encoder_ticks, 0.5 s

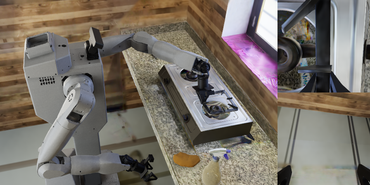R joints 38 -10 -5 116 -2 -28 -1, 363 -313 -236, 78 -9 -62, 1 -99 16, 89. L joints 96 5 -92 -60 32 52 69, 674 -207 188, 0 -30 -95, -100 0 0, 18. Torso joints -415. Base. Camera -6 -1420 1361, 19 75 -64, 97 -24 0
2479,1938,1992,3365,2027,1735,2035,89,3135,2106,1002,1367,2408,2636,2836,18,-415,0,0,2048

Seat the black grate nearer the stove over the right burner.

2479,1938,1992,3365,2027,1735,2035,89,3120,2109,1005,1355,2407,2630,2820,0,-415,0,0,2048
